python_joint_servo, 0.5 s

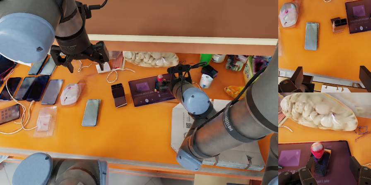R joints -27 -112 -143 29 53 31, 475 -45 112, 79 23 -57, 28 -96 0, 60. L joints -87 -54 -114 -92 91 -8, 284 226 358, 16 3 -99, 17 -99 0, 88. Camera -111 3 769, 61 10 -79, 11 -99 -5
right.servo_j([-0.465, -1.948, -2.501, 0.509, 0.923, 0.536])
right.gripper.move(0.060)
left.servo_j([-1.524, -0.950, -1.990, -1.604, 1.595, -0.135])
left.gripper.move(0.088)

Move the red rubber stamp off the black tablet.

right.servo_j([-0.462, -2.002, -2.466, 0.557, 0.961, 0.488])
